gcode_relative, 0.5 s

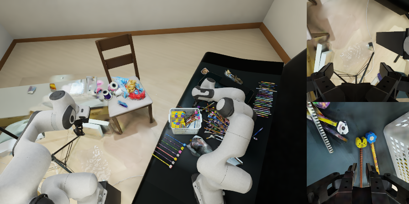R 646 -428 51, -12 27 -95, -78 57 26, 18. L 327 368 432, -2 -1 -100, -100 1 2, 85. Camera -155 -43 1369, 56 -2 -83, -7 -100 -3

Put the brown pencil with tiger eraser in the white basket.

T1 G91 G1 X-8.7 Y3.0 Z-33.6 A0.2 B0.1 C0.0 S18.3
